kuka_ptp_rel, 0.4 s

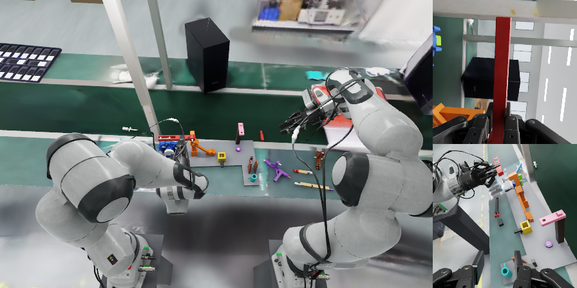R joints -4 1 -11 -121 45 93 -104, 476 -278 355, -13 77 -63, 93 -12 -34, 43. L joints -45 3 1 -164 132 100 98, 467 164 257, 100 6 -1, 1 3 100, 17. Camera -132 6 1185, 53 0 -85, 4 -100 2

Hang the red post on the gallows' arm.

R: GRIP(43.3)
L: PTP_REL {A1 -0.08, A2 0.61, A3 -0.09, A4 0.29, A5 -0.37, A6 -0.25, A7 0.04}
L: GRIP(0.3)
